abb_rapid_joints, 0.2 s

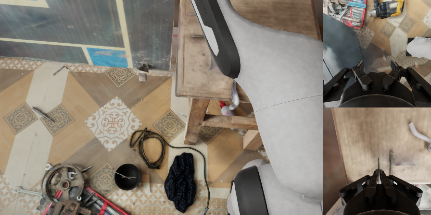R joints 58 23 -128 -92 19 80 60, 287 -664 565, 1 -3 -100, -10 99 -3, 6. L joints -1 -42 -1 -153 1 114 45, 335 271 327, 4 2 -100, -100 5 -3, 85. Camera 301 -171 1057, 9 -39 -92, -98 -22 0
T_ROB_R: MoveAbsJ [57.9,23.2,-127.9,-92.5,18.5,80.1,60.3], vmax, fine, tool0;
T_ROB_R: g_MoveTo 5.5;
T_ROB_L: MoveAbsJ [-0.9,-41.6,-1.1,-153.4,0.8,113.5,45.4], vmax, fine, tool0;
T_ROB_L: g_MoveTo 84.9;

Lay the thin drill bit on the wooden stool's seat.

T_ROB_R: MoveAbsJ [58.3,23.7,-129.2,-95.8,18.3,80.6,57.5], vmax, fine, tool0;
T_ROB_R: g_MoveTo 0.0;
